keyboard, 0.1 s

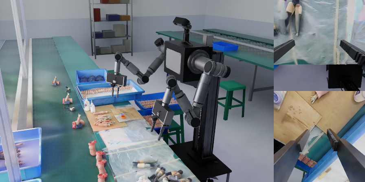R -172 755 1962, -10 99 -4, -88 -7 47, 37. L 105 744 1334, -27 96 -8, -34 -2 94, 92. Camera 869, 0 34 94, 100 0 0

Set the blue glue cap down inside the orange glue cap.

R> d11 f7 s30 q4 l1
